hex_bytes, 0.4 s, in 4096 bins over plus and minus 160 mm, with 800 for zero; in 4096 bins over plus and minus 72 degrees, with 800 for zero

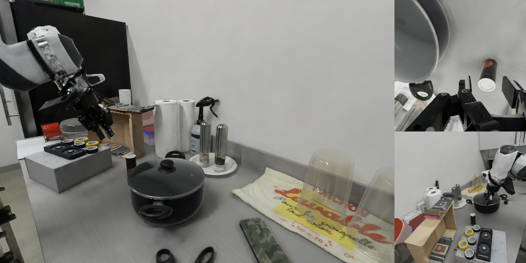R -309 230 640, 34 93 14, -89 27 37, 40. Camera 441, 1 30 95, 100 -3 0

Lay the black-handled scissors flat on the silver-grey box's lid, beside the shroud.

9582F99268368E6BE0873
